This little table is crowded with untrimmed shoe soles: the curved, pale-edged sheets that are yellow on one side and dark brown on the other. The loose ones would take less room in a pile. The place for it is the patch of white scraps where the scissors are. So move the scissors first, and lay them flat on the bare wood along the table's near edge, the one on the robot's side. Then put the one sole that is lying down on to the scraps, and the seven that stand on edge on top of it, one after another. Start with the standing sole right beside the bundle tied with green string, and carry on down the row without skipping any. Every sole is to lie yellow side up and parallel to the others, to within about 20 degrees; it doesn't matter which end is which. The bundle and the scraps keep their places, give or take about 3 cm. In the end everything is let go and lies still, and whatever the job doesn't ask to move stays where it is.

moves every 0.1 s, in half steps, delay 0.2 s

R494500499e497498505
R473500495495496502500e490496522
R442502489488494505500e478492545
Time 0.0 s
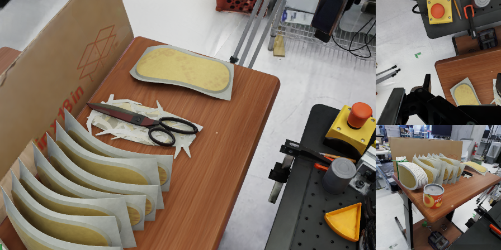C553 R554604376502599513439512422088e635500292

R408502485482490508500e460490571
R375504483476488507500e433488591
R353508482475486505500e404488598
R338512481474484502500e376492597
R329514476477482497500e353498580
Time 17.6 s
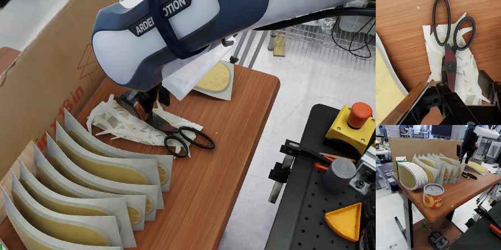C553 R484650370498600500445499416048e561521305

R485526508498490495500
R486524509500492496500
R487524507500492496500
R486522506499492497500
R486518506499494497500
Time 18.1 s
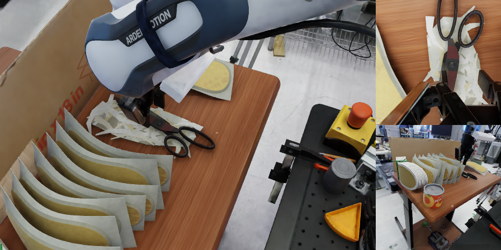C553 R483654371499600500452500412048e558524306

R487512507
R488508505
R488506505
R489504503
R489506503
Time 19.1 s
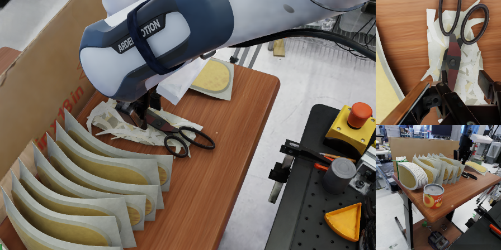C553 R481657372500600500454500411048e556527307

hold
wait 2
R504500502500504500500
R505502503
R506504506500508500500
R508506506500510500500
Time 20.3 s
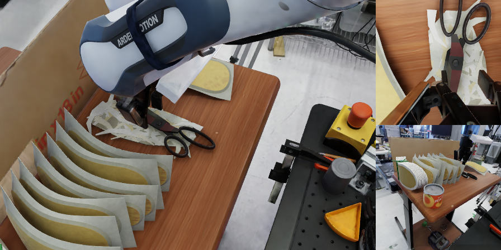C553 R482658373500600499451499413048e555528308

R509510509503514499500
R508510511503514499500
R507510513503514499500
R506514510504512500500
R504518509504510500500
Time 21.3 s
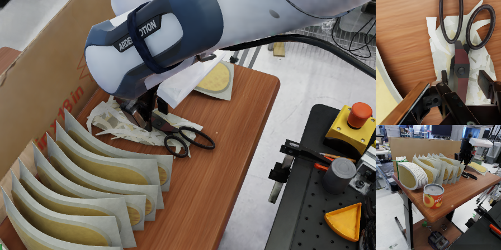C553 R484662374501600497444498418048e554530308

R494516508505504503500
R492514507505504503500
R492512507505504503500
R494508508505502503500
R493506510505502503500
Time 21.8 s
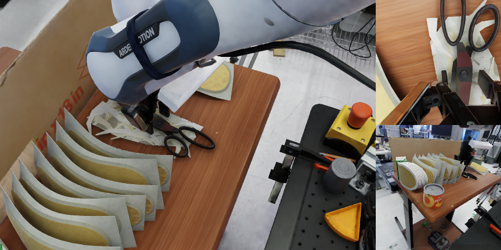C553 R484664374501600498443499418048e553531308

R493504510505502503500
R494504508505502503500
R494504506
R498504504
hold
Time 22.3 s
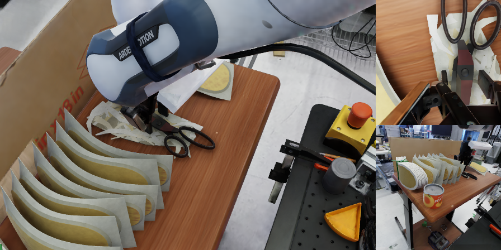C553 R483664375500600499443499418048e553531308

hold
hold
R503502499
R503502499
R503502499
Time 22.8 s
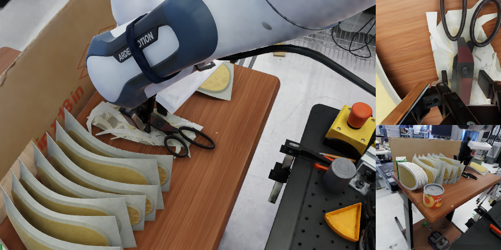C553 R483664375500600500442500418048e553532308

R503502499
R503502499
R503502499
R503502499
R503502499
R503500499501500498460
R503496499501500498460
R504496497498500499460
R505498496498500499466
R506500494499500497472
R506498494499500497472
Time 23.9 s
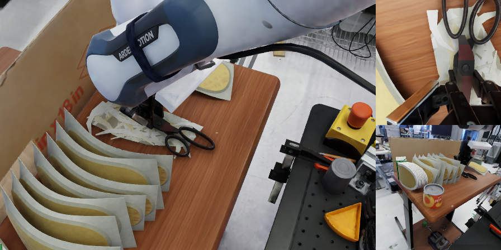C553 R483664375499600500442500419029e553531308

R507490495499500497472
R507480495
R508472493
R508464493
R508464493
R508464493
R508464493
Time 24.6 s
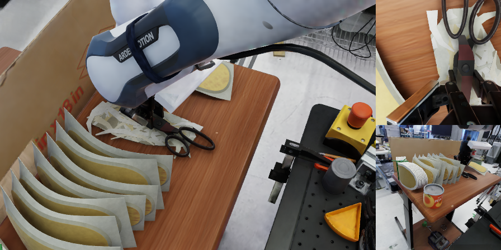C553 R483664375500600501442501419029e553531308

R508464493
R508466493
R506470494
R505480496
R503492499
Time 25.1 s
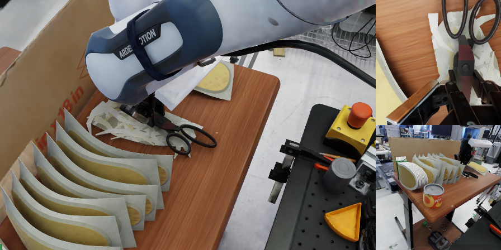C553 R483661375501600501442501418029e554530307

hold
R499506502
R496506503
R496506503
R495506502
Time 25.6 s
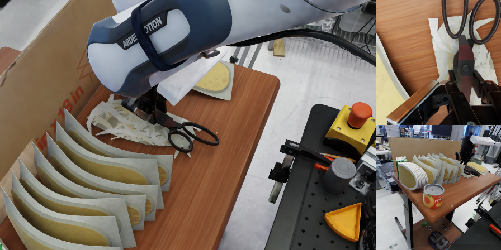C553 R484659374501600500442500419029e556528307

R496506503
R511470497502510501490
R525436491502522501490
R543426484501536503490
R555426473498544504490
R565444467496550503490
R571464465495552502490
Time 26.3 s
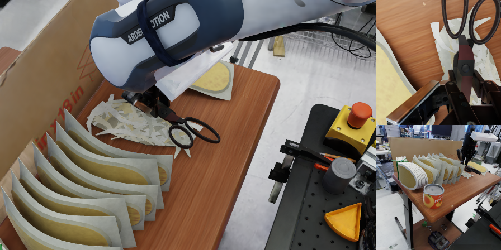C553 R486653375501600502433502426029e558525305

R569476464495552502490
R565482467496552503490
R559484466498554504490
R553484465500554504490
R549484460502554505490
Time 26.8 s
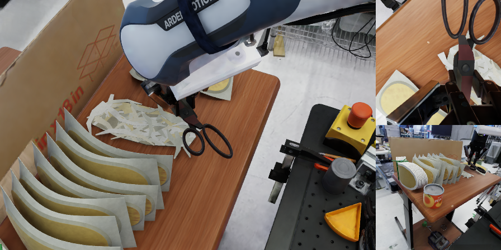C553 R498648370502600500413502451029e566517300

R545486458502554505490
R542488455502554505490
R540488451501552507490
R537490447501552507490
R536492446501554507490
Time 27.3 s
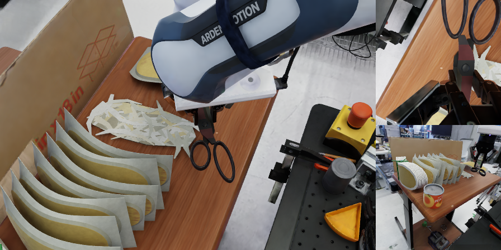C553 R507647363503600500401503484029e572512296

R535492444501554507490
R533494443500554509490
R524508443500552509490
R518524441498552508490
R499542459498538508490
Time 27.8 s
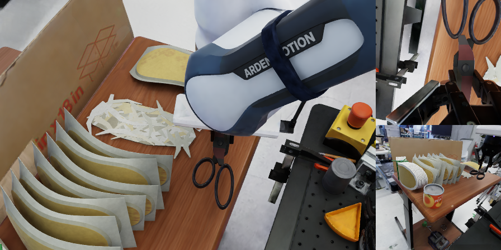C553 R514648354504600501402503518029e579508292

R485548478500524509490
R474550497501514507490
R474546511503508506490
R474536518504504505490
R473528522503500506490
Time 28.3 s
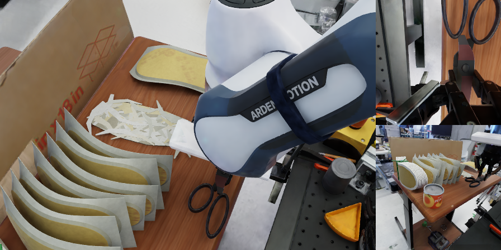C553 R516656345502600499407503536029e578509289

R473524522503500506490
R473522520502498505490
R476516519502498505490
R478516520502498505490
R479516518501498507490
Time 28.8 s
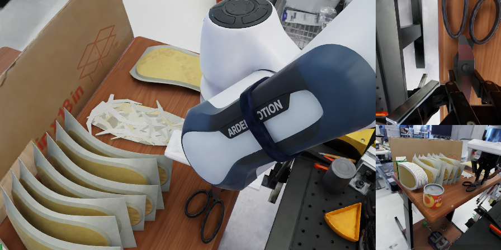C553 R515661345503600499407503538029e572513288

R480514516501500507490
R480512516502500508490
R482512517503498506490
R483508516503498506490
R483506516502498505490
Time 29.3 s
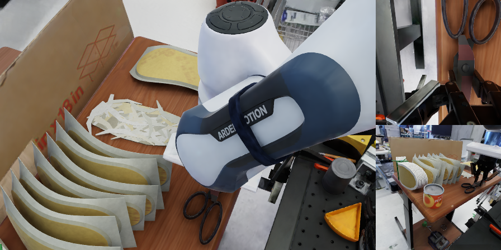C553 R515664345503600499407503538029e570515288

R483504516501498507490
R483502516501500507490
R483500516501500507490
R483500516501498507490
R486500513
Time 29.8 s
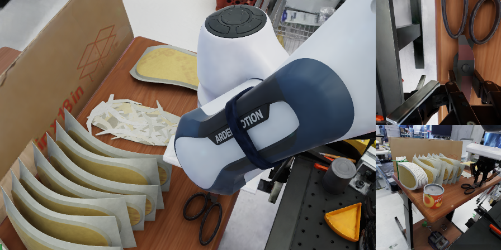C553 R514665346503600500407503538029e569516288

R491502509
R495502504
hold
hold
hold
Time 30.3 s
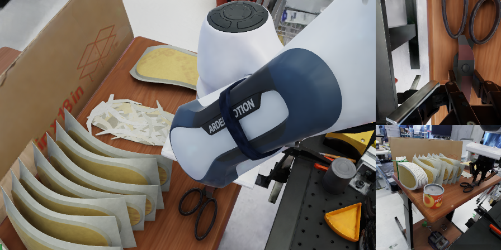C553 R512665348500600500407500537029e568516289

hold
hold
R500498500500502500518
R500498500500502500518
R501498498500502500518
R503498499500502500510
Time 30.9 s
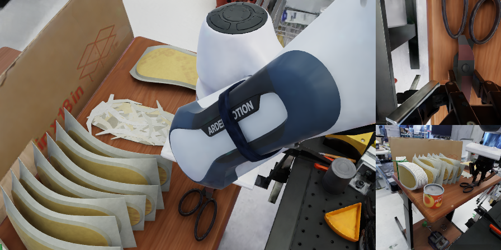C553 R512665347500600500407500537032e568516289

R505458498499496502500
R508418498500492504500
R505382503499482511500
R509366500493476517500
R510398510486470522500
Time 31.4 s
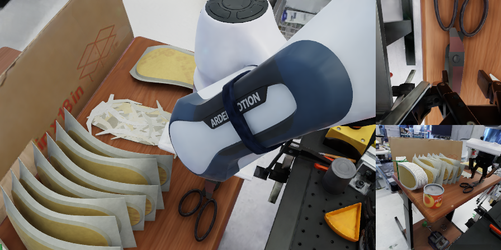C553 R510658351498600504406497533046e571514289

R512438524483464527500
R509472543485458528500
R502486560490454531500
R492492566493452530500
R483492570496452532500
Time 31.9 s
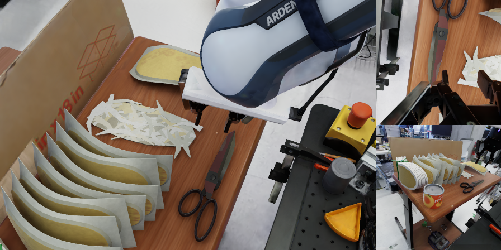C553 R509643359483598498403483515046e586504300

R476492571497452530500
R475496573496450529500
R475502577497450528500
R475506580497450526500
R474510582497452526500
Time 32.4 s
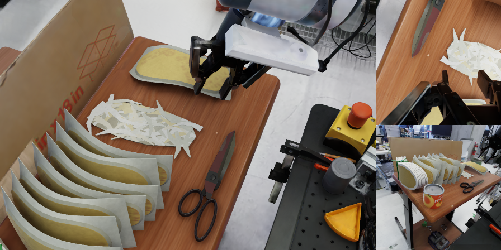C553 R508639374463592488408462488046e585506309

R474514582497452526500
R474516582497452526500
R474520582497452526500
R474520582497452526500
R473522583497452526500
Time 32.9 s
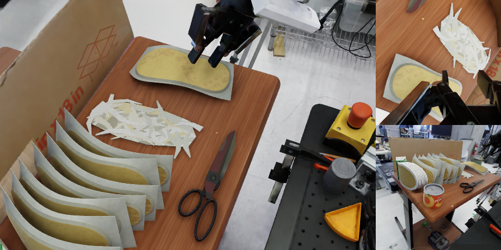C553 R505636390450583474425444464046e577512320

R473522583497452526500
R475524584497450526500
R475526584496450525500
R476530583496452525500
R480532559496464516500
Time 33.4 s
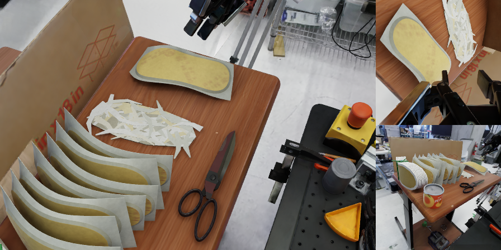C553 R502634405443572459451431446046e571524335

R484554539496474507500
R485566519496480503500
R485568508496484500500
R488564505496486500500
R494556503494490499500
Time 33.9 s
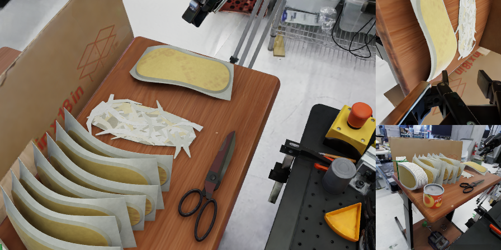C553 R499638416444566450469427439046e569538349

R498548504494492499500
R499536502494494499500
R499532497494494499500
R500532496495494497500
R499534493495496497500
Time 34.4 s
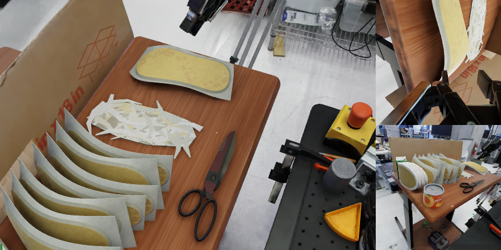C553 R498644418445565448473426438046e567545353

R499538493495496497500
R499534493495496497500
R501530494496496498500
R501524494
R501522494
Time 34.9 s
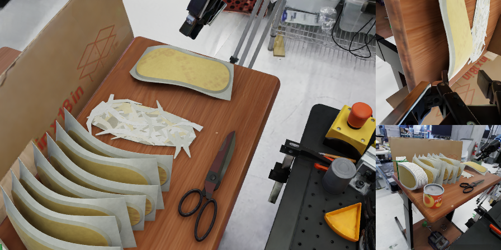C553 R498647418445564447473426438046e567547354

R501520494
R501520494495498497500
R501518494
R502514496
R501506498
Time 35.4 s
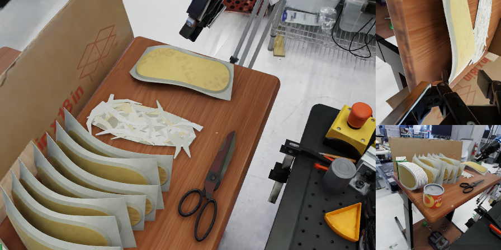C553 R498649417445564446474426438046e567548354

hold
R500496500
R501496498
hold
hold
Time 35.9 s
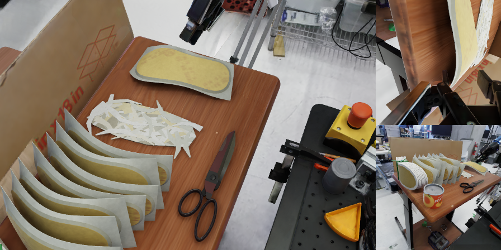C553 R498650417446564445474425439046e567550355

hold
hold
hold
hold
hold
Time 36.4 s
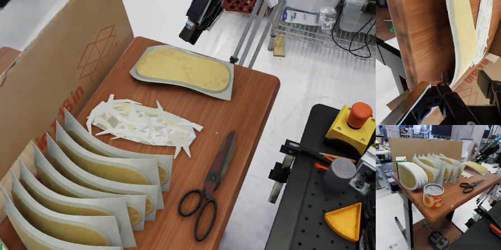C553 R498650417446564445474425439046e567550355

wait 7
R497506489
R492514482
R493514483
R492518482
R492518485
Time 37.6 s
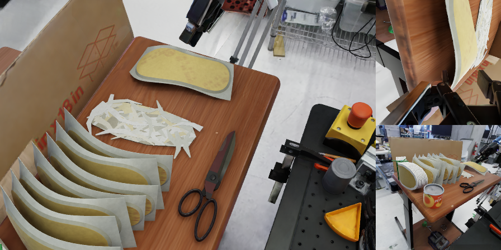C553 R498651416447564444474425440046e566550355

R491520486
R492516494506502501500
R492514494506502501500
R490512493506502501500
R492510494505502503500
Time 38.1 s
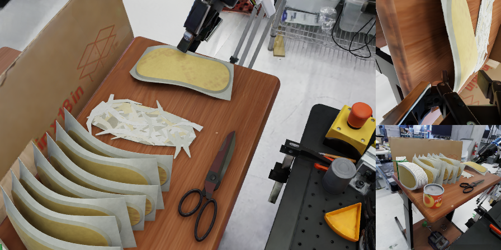C553 R497653412448563443473424441046e565550354

R492510494505502503500
R490510493507502504500
R493510496507502504500
R494508499507502504500
R496506503506502506500
